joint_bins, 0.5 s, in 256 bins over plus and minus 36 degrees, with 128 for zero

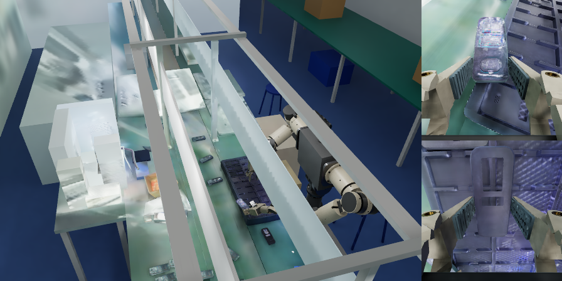R joints 160 -104 39 83 52 -126 -15, 349 -196 114, 0 0 -100, -100 0 0, 46. L joints -115 -114 122 -91 -19 81 29, 467 25 84, 21 -71 -68, -94 -34 6, 45. Camera 1052 1438 1777, -19 -77 -60, -97 24 0

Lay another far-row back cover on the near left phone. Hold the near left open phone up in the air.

128 128 128 128 128 128 128 112 123 105 204 173 120 101 112 110
